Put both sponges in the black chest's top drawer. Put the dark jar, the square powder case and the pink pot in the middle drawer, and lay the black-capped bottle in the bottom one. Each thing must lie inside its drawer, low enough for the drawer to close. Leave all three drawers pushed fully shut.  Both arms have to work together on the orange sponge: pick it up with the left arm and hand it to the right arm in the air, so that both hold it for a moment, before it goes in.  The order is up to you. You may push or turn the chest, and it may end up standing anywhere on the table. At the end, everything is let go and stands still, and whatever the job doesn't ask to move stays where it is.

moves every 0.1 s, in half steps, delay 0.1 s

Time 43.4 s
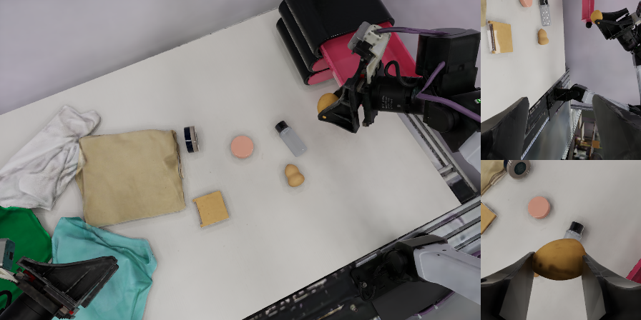C571 R540634328424553538554519582047 L447633254552528581530406512063

R610502637474566455490 L509492487502506492500
R611502633473566457490 L508492488502506492500
R607500629472566459490 L505492489501504494500
R604498625474564459490 L504494493
R585496606480554469490 L502496496
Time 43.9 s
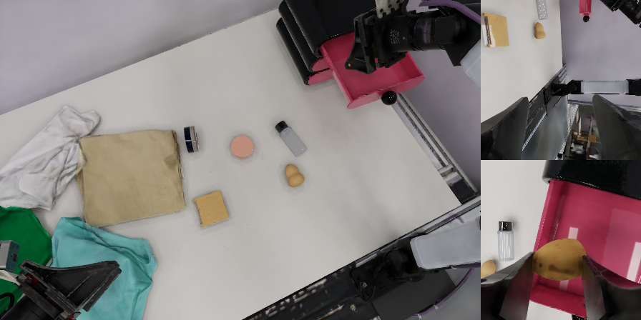C571 R558634356458576551583509555047 L448633253555526579528405512063

R565494587487542478490 L500496500
R545496548490530488490
R528494524496520495490
R519494507498514499490
R512492506499510502490
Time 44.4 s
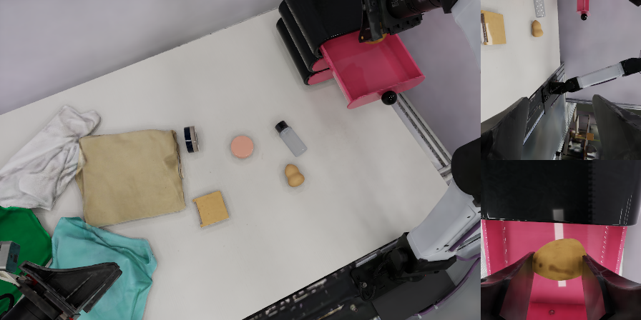C571 R566635369478584551592500539047 L448632252556525579527404511063

R508490511503508504490
R507488513503508504490
R506488514504506502490
R503492513504504502490
R501500507
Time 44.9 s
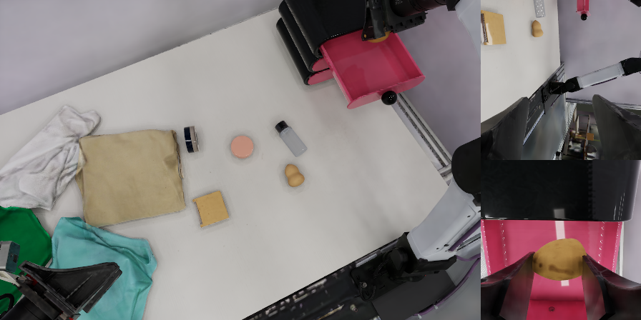C571 R567633369479583552593501536047 L448632252556525579527404511063

R499506502
R499506502
R499504502
hold
hold
